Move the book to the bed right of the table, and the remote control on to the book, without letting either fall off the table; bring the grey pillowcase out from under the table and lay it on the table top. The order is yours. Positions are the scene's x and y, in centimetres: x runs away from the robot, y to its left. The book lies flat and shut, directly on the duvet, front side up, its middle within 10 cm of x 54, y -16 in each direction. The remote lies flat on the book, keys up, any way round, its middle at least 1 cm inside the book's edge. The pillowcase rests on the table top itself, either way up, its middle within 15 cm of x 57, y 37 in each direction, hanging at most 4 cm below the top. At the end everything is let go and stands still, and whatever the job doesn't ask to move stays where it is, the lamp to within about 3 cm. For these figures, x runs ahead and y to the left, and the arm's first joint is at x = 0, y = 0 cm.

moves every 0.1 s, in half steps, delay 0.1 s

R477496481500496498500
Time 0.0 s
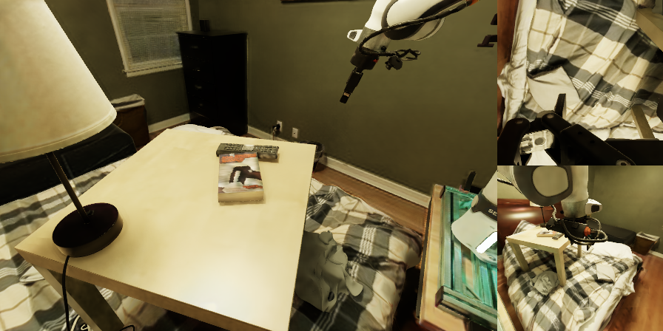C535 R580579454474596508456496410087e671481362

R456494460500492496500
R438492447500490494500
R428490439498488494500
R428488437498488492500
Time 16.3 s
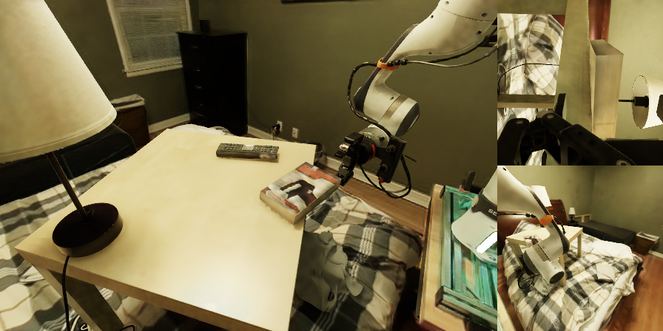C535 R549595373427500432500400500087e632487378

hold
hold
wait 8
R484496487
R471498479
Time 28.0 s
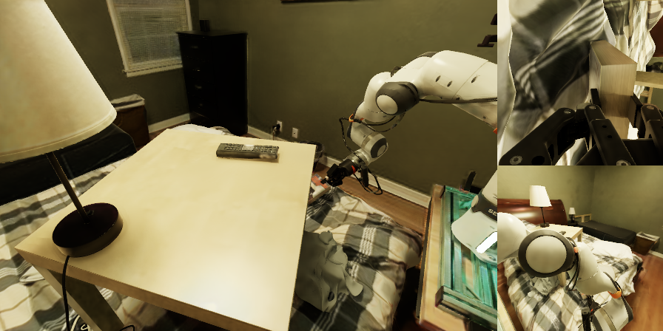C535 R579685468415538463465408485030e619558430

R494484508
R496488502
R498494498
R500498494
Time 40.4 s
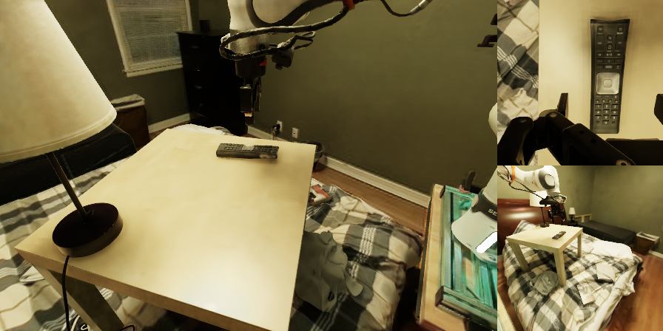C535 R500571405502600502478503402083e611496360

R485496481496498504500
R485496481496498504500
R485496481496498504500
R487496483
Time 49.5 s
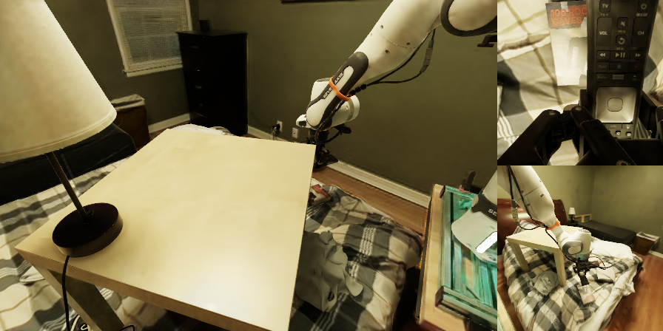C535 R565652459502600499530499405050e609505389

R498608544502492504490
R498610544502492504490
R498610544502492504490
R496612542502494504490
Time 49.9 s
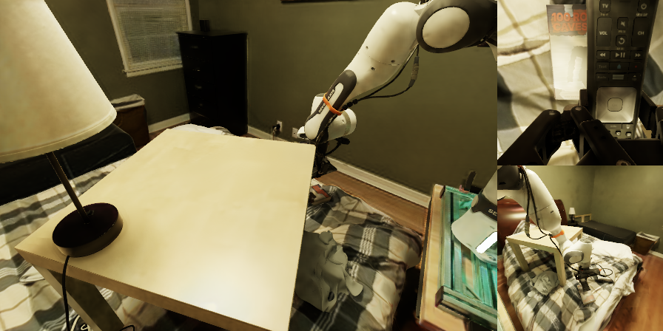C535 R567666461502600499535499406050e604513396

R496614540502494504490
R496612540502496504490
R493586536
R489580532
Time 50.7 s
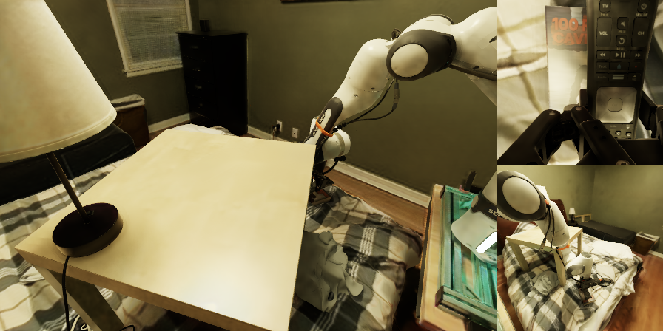C535 R568687463502600500540499408050e600529405

R491548524
R491542524
R491538522
R491538522
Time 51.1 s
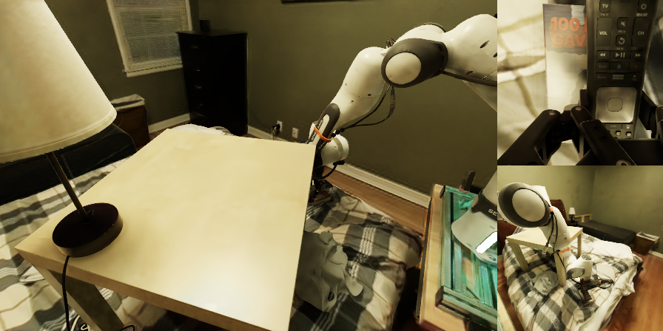C535 R568691464502600500540499408050e599533407

R491538520
R493540520
R493534520
R493528520
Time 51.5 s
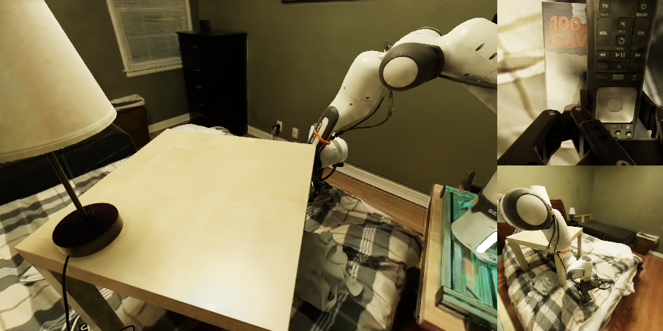C535 R568694464502600500540499408050e599535407

R493522520
R493520520
R495518516
R498514512
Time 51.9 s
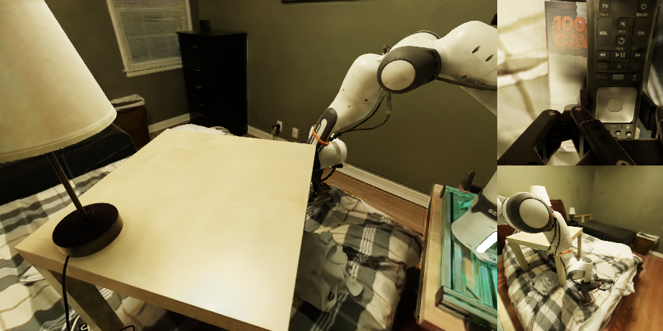C535 R567696466501600500539500408050e599537408

R498508506
hold
R498498498
R498496496
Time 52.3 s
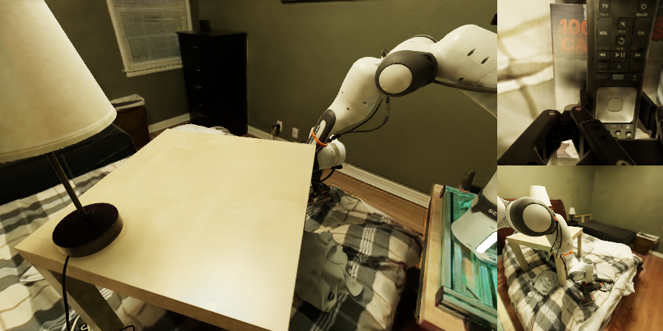C535 R567697467500600500538500408050e599539409

R502496496
R502496498
R502496498
R502496498
R502496498
R502496498
R502496498
R502496498
R502496498
R502496498
R504496498
R504496498
R504496498
R504496498
R504496498
R502496498
hold
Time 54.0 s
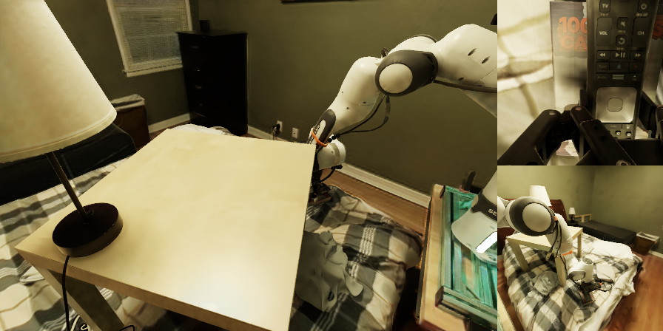C535 R567697466500600500538500408050e599539409

hold
hold
hold
hold
R500502500500500500520
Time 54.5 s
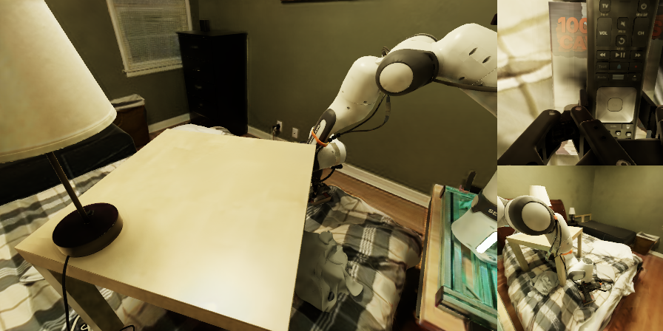C535 R567696466500600500538500408050e599538409

R500502500500500500520
R500502500500500500520
R500502500500500500514
hold
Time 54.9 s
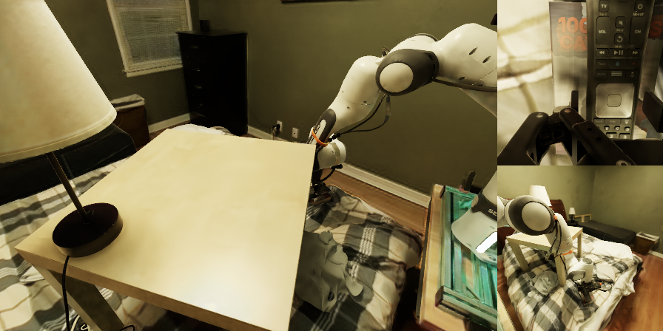C535 R567696466500600500538500408070e599538409

hold
hold
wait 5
R500488502500500500517
R500472502500500500517
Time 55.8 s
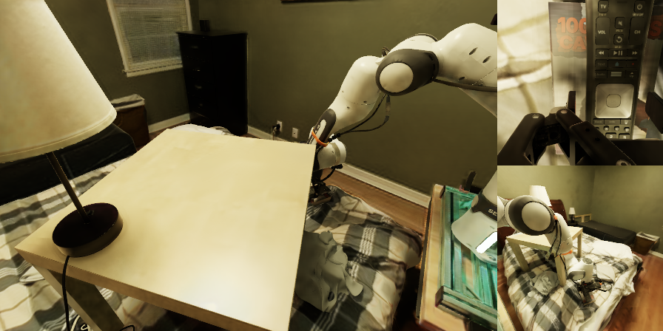C535 R567696466500600500538500408072e599537409

R500428502500500500515
R500384500500500500505
R502396494
R505422486
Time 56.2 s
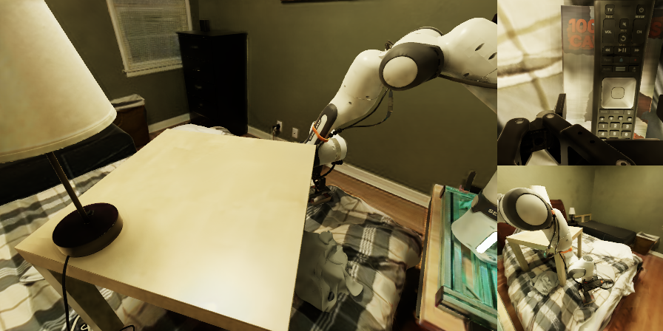C535 R566687469499600503539503408087e600533407

R509458480494500498500
R513486482494500496500
R511498486494500496500
R506498492
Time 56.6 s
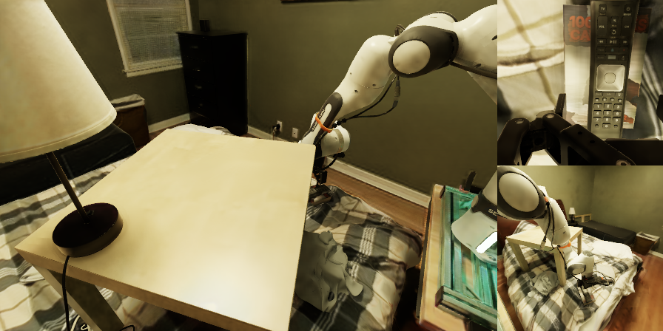C535 R567682467499600501539501408087e601526405

R500496498
R496494502
R494494502
R494496502
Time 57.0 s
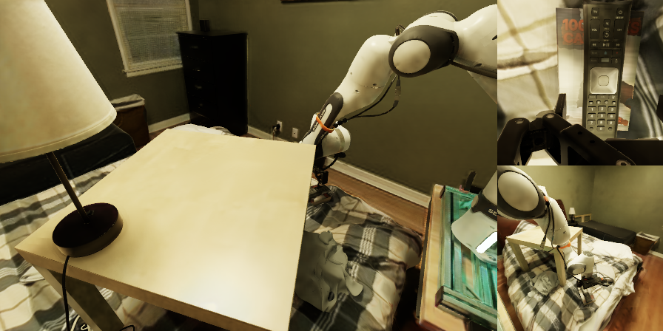C535 R568682466500600500539500408087e602526405

R496498502
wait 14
R509494474500492500500
R518486449500484500500
R527478425500476500500
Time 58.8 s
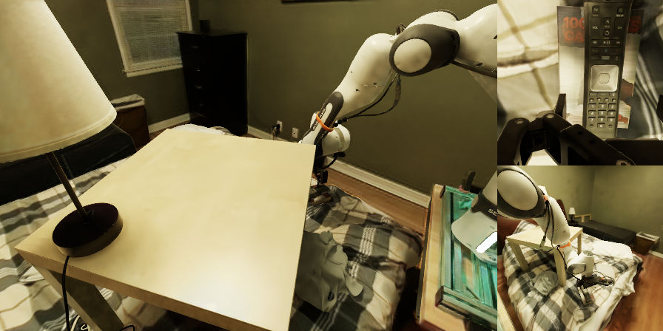C535 R568682465501600499540499408087e602525404

R532468407502472502500
R536458399502470502500
R538454399504470502500
R540450400504468504500
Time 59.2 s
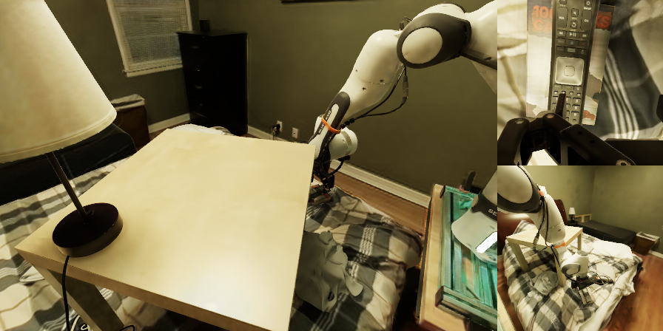C535 R571680454502600498549498413087e603521402

R540450402504468504500
R542450404504468504500
R540450404504468504500
R538452403504468504500
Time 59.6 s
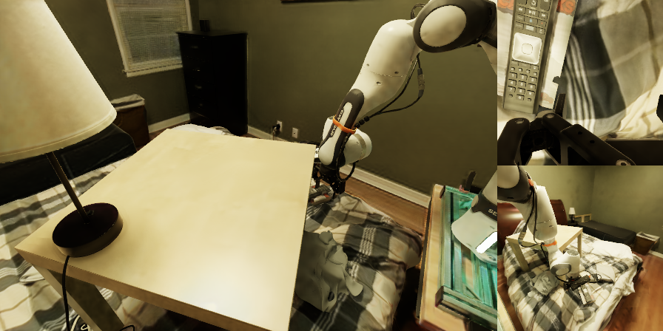C535 R575676441502600498561498420087e606513398

R536452403504468504500
R532456403504468504500
R528458401504466504500
R524460403504466504500
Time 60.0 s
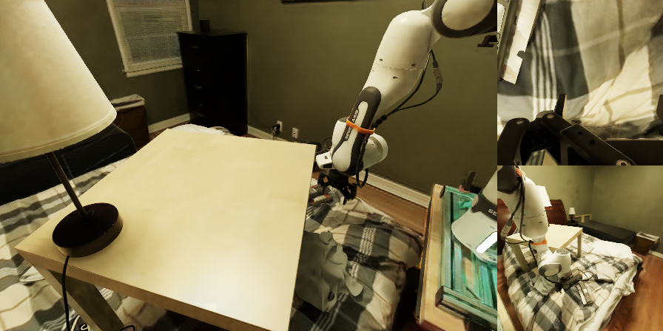C535 R580672425502600498572497431087e609506393

R516464403506468504500
R510468402506470504500
R506470406506472506500
R500474406506474506500
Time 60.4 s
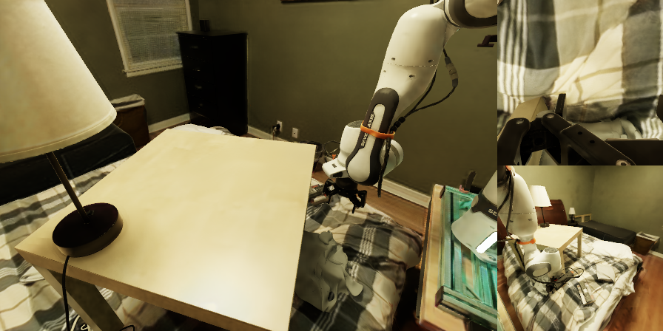C535 R581670410502600498581497441087e610503388

R496478408506476506500
R494480410506478506500
R486484409506480508500
R482488409506482508500
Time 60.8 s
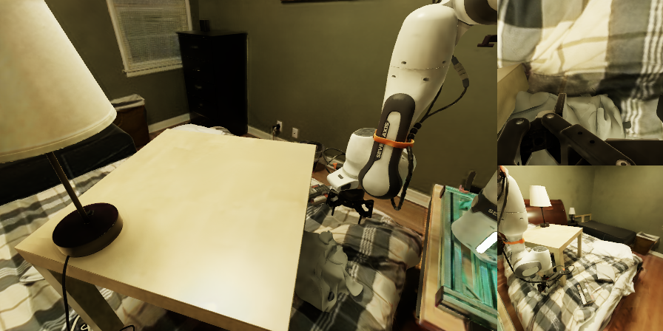C535 R580669396501600499587498452087e609502382

R480490411506482508500
R477494413506482506500
R476498411506482506500
R475500413506484506500
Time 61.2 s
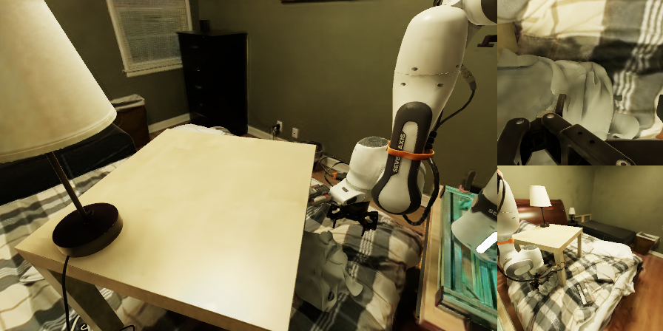C535 R576669381500600499592500461087e606502375

R471504413506484508500
R471506415504484508500
R469508419504484506500
R461510420504484506500
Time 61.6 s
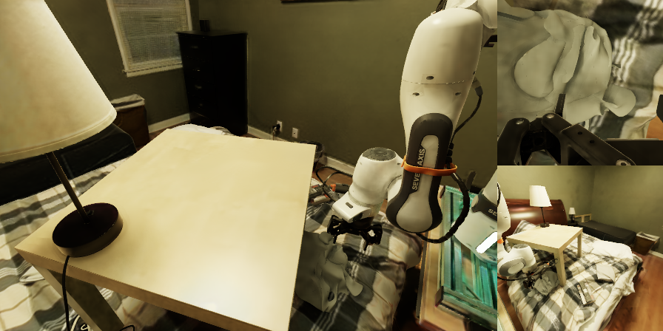C535 R572669367498600499595501470087e604502366

R451512422506484506500
R447512424504486506500
R443514426504486506500
R441514430504486504500
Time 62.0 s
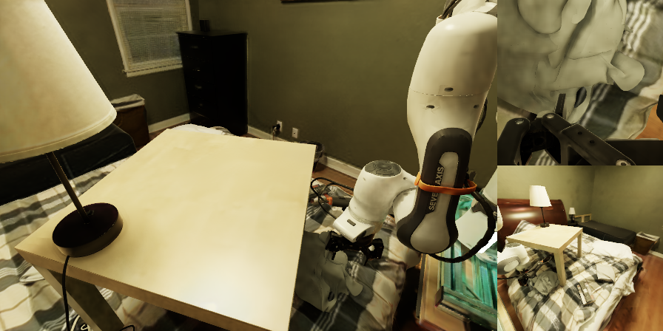C535 R567670356496600500598504478087e602503358

R440514438504488504500
R454512456502492502500
R459512464502494502500
R465512475502494502500
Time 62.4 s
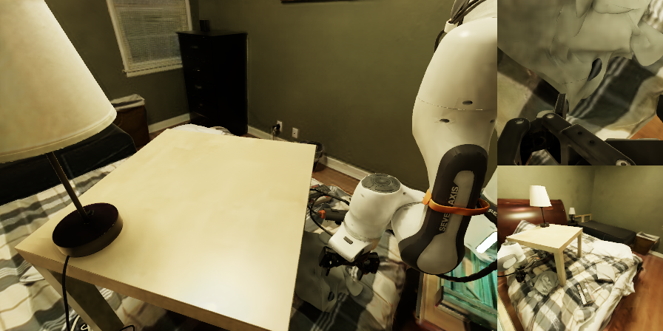C535 R559671346494600500599506486087e601506349

R465510477
R469510477502494502500
R473510479
R479508483
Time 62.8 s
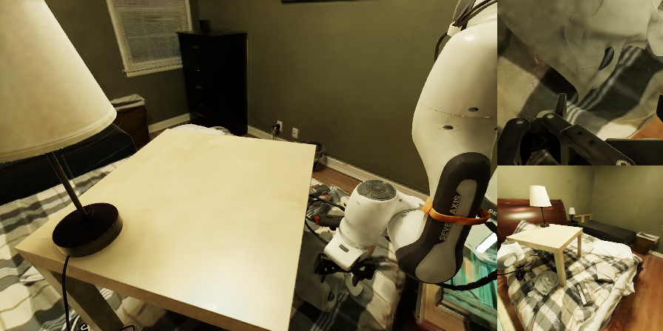C535 R555672342493600500599507489087e600507346

R480508487502498500500
R482508487
R482506487502498500500
R484506487
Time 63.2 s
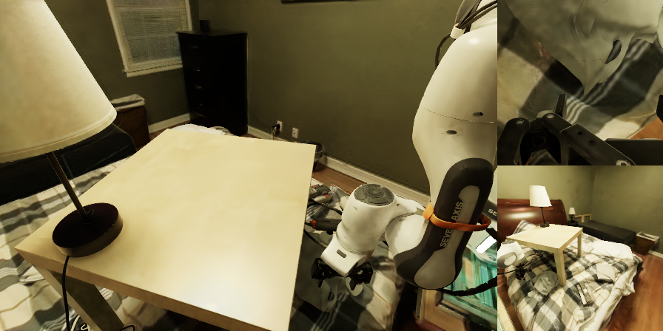C535 R552672339494600500599506492087e600508343

R488506492
R492506496
R494506500
R496506502
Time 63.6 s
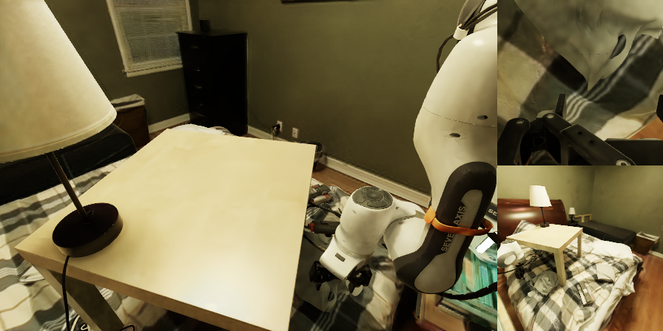C535 R551672338493600501599507492087e600508342

R496504502
hold
hold
hold
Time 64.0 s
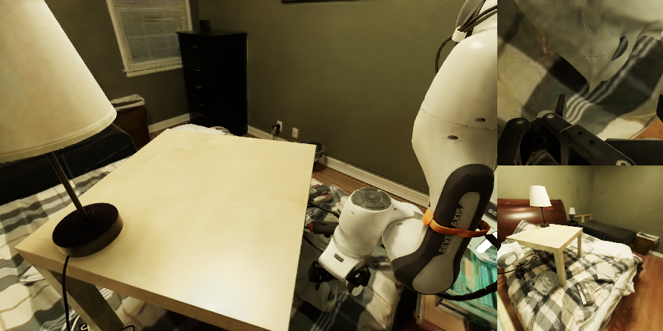C535 R551673338493600501599507492087e599509341

hold
hold
hold
hold
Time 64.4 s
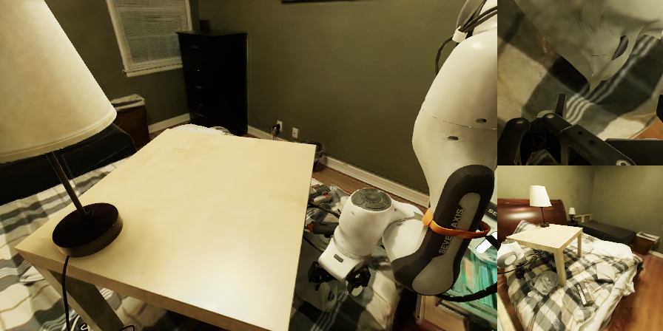C535 R551673338493600501599507492087e599509341

R496512500498502500485
R490524498500506500485
R486536497500508500472
R484546497498512502482
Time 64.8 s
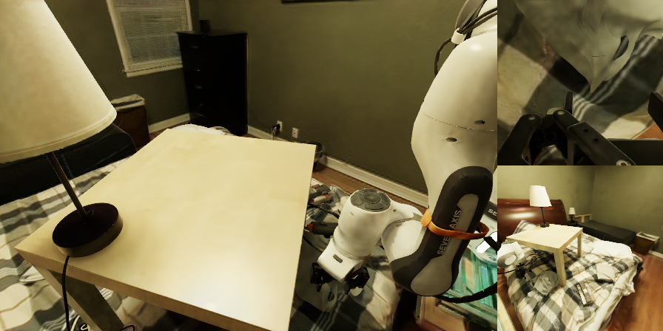C535 R550675338494600501599506490071e598511341

R484550497498510502476
R482552495498510502484
R482550497500508504494
R484546497500506504500
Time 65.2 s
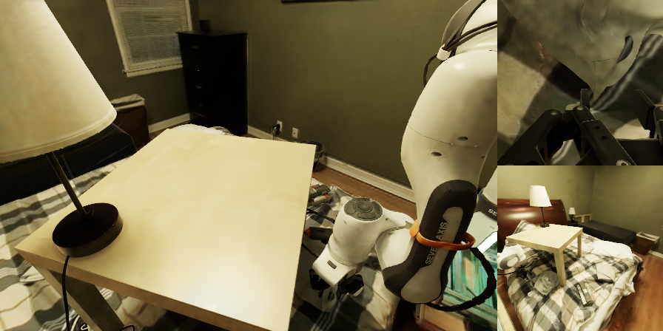C535 R549681338495600502599505486047e595516340

R486540495
R488528496
R488522496498502506500
R490520498498502506500
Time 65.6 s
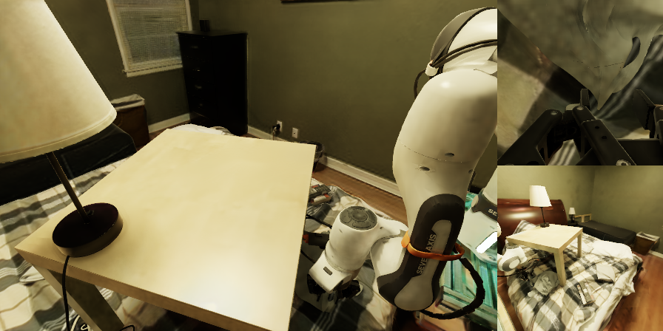C535 R548686338496600502599505485047e592520339

R490520498498500506500
R492522498
R492522498
R492518498498500504460
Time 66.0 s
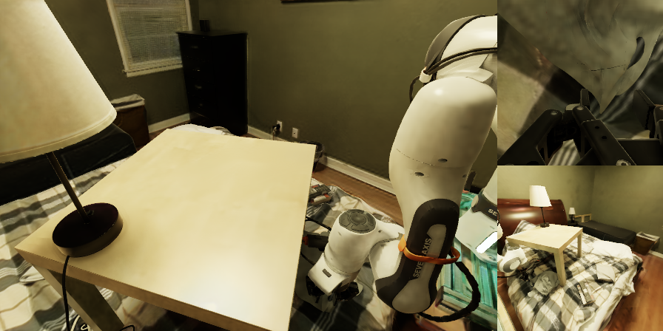C535 R548688338495600502599505484047e591522339

R494514498498500504460
R494510498498500504460
R500510500498500504465
R502510500498500502475
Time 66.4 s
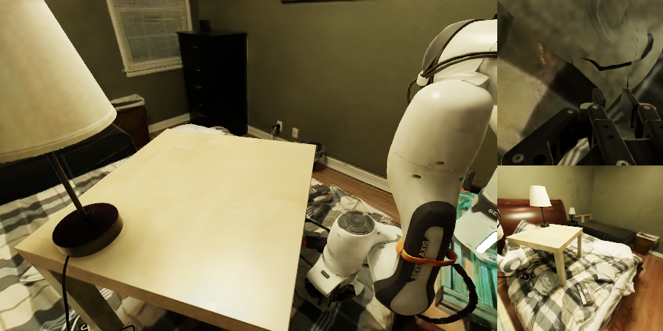C535 R547688337494600502599506484015e590524340

R502510502498500502485
R500506502500500502490
R498502500500498502491
R498500498500498502490
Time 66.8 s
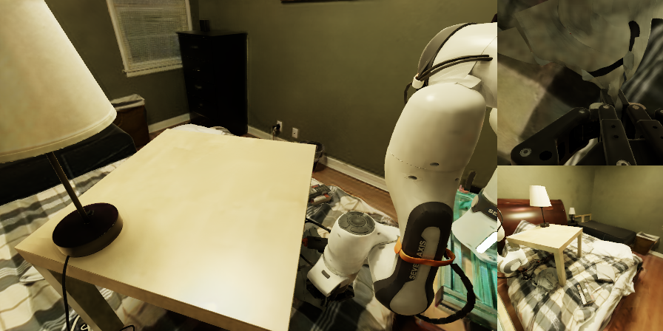C535 R547690338494600501598507483009e589524340

hold
hold
hold
hold
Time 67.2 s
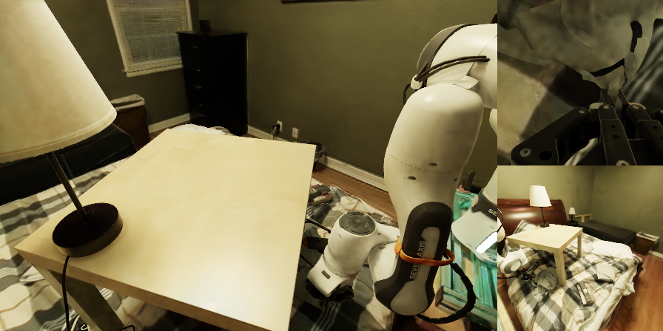C535 R547690338493600501598507484009e589524341

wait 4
R534464495500514500491
R566430491498530498491
R590392490498542498490
R600358490498550498491
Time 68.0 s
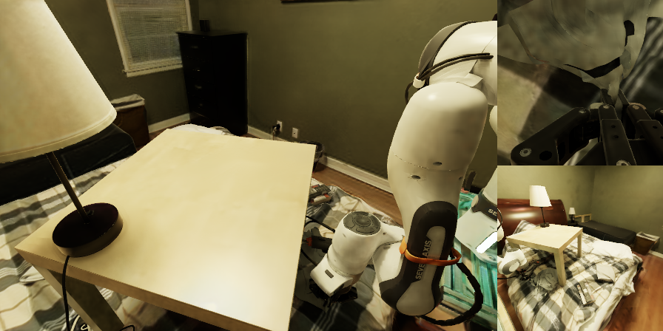C535 R552687336494600501596506474009e592520340

R574376495500536500491
R560358500498538498491
R552348508498544498491
R541330514496550496491
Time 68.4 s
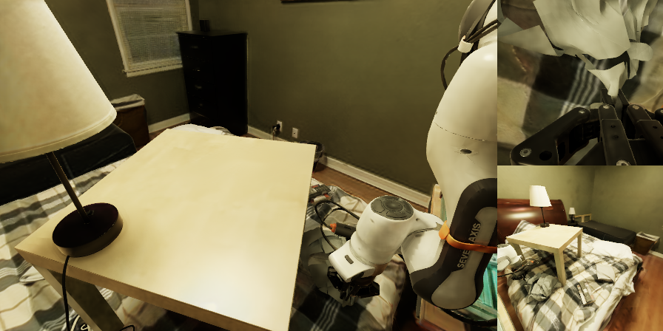C535 R559673336493600503591508458009e602508338

R534360503494538496491
R534354491490540496491
R536350491490542496491
R534336501490548496491
